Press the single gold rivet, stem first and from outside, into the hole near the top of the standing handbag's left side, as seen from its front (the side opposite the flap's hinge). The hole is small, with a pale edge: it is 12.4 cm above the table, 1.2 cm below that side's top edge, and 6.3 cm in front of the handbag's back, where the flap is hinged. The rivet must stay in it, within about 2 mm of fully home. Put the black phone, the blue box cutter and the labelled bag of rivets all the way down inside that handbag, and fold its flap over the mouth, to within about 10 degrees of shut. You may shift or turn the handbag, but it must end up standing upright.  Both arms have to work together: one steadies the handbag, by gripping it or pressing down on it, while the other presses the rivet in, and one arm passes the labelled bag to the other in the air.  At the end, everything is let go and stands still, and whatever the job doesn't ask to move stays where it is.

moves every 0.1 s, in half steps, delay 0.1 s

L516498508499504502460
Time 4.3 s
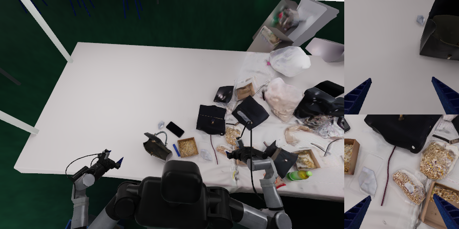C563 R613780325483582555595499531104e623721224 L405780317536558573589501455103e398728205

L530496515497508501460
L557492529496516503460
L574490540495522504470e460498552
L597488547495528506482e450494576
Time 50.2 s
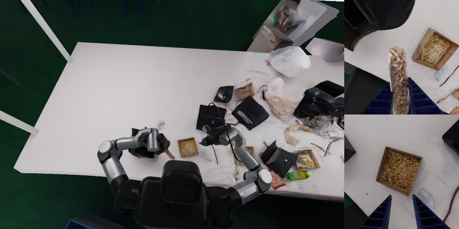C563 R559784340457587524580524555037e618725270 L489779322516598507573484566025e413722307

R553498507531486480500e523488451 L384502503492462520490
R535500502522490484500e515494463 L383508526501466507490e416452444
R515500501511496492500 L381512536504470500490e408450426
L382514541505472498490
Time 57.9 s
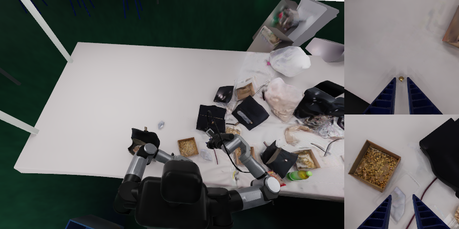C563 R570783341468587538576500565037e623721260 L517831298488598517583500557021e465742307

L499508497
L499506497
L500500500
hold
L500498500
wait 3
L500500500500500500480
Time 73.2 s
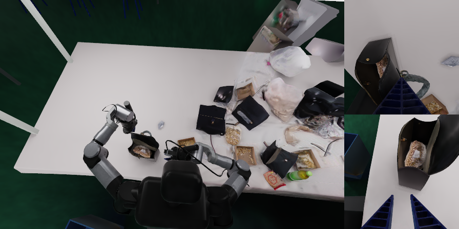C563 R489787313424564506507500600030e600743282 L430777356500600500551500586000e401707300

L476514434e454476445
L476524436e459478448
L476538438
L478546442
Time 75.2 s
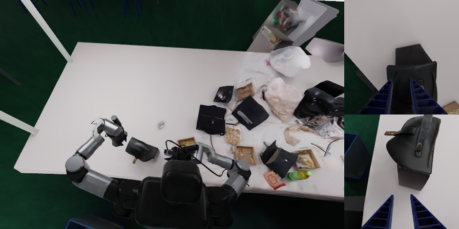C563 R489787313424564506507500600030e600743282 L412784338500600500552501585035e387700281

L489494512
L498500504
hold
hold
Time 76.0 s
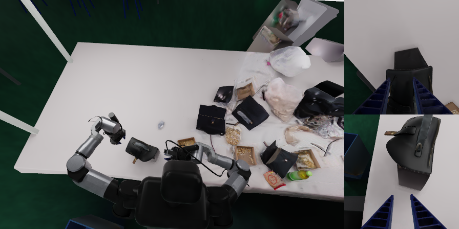C563 R489787313424564506507500600030e600743282 L410783341500600500552500585040e387702282

hold
hold
hold
hold
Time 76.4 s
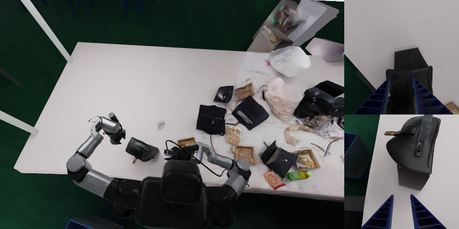C563 R489787313424564506507500600030e600743282 L410783341500600500552500585040e387702282

hold
hold
hold
hold
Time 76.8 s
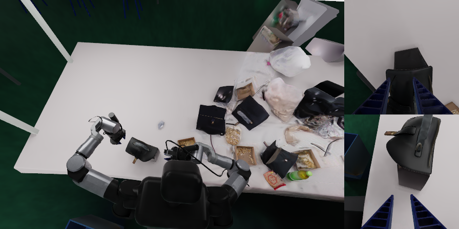C563 R489787313424564506507500600030e600743282 L410783341500600500552500585040e387702282

done
